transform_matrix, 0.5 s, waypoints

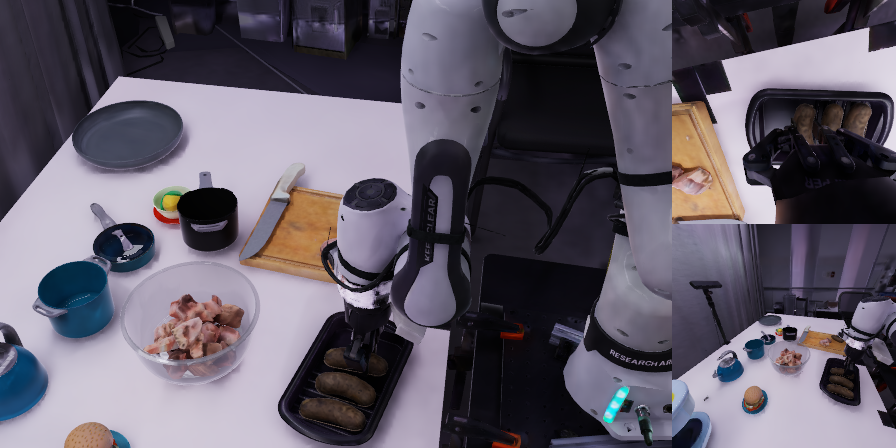R 361 -19 32, -1 0 -100, 17 98 0, 32. Camera 260 712 970, 15 -74 -66, -98 -20 0
matrix: -0.985 0.174 -0.009 0.361 0.174 0.985 0.000 -0.019 0.009 -0.002 -1.000 0.032; gripper: 0.032

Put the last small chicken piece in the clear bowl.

matrix: -0.983 0.183 -0.002 0.360 0.183 0.983 0.001 -0.020 0.002 0.001 -1.000 0.033; gripper: 0.041
